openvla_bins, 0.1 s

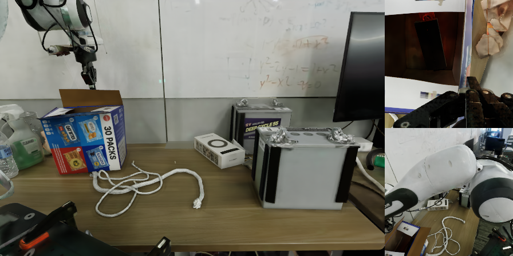R -406 -154 848, 3 92 39, -18 -38 91, 0. Camera 424, -2 -94 -33

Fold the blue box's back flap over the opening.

129 133 126 127 128 128 1
